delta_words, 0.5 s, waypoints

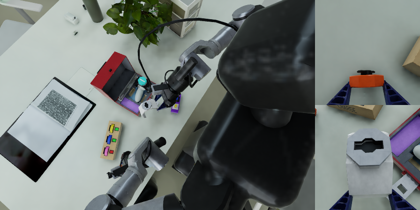R -7 802 226, -57 73 -39, -35 22 91, 48. L -175 886 -77, -58 77 -28, -44 0 90, 44. Camera 918, 0 96 27, 100 0 0

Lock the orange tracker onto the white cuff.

R right 0 tipaway 0 close 44 L right 11 up 54 away 32 tipaway 6 ccw 5 tipright 8 close 44
